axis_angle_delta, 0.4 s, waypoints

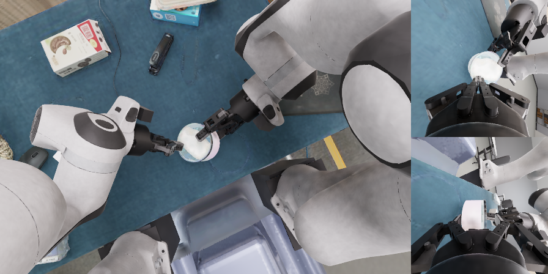R 227 -56 70, -26 88 -40, 12 44 89, 81. L 238 27 73, -30 -60 -74, -61 -48 63, 1. Camera 156 -29 799, 10 -3 -99, -37 -93 -1

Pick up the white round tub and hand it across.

right position: 0.7 0.2 -1.2; rotation: 0.92 -0.06 -0.40 1.4; gripper: 1.2
left position: -1.0 1.2 -1.6; rotation: 0.67 0.46 -0.58 3.0; gripper: 0.0
